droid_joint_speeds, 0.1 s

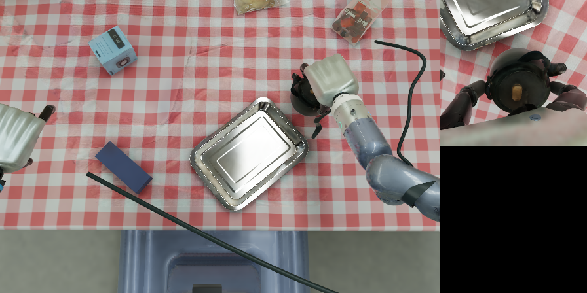R joints 34 -83 32 -95 -33 39 -78, 449 -231 96, 0 0 -100, 94 34 0, 81, tips 3 86 131, -9 154 144, -16 91 88, -32 91 75, -50 89 66. L joints -24 -58 8 -114 76 75 50, 330 334 176, 19 -9 -98, 89 -41 21, 93, tips 14 72 134, 26 152 141, 27 87 81, 43 82 71, 59 85 60. Camera 156 -7 862, 22 -1 -98, 0 -100 2

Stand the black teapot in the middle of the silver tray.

[-0.07, -0.09, -0.04, -0.09, -0.22, 0.03, 0.03, 0.65, 0.000, 0.000, 0.000, 0.000, 0.000, 0.000, 0.000, 0.000, 0.000, 0.000, 0.000, 0.000, 0.000, 0.000, 0.000, 0.00, 0.00, 0.00, 0.00, 0.00, 0.00, 0.00, 0.02, 0.000, 0.000, 0.000, 0.000, 0.000, 0.000, 0.000, 0.000, 0.000, 0.000, 0.000, 0.000, 0.000, 0.000, 0.000]
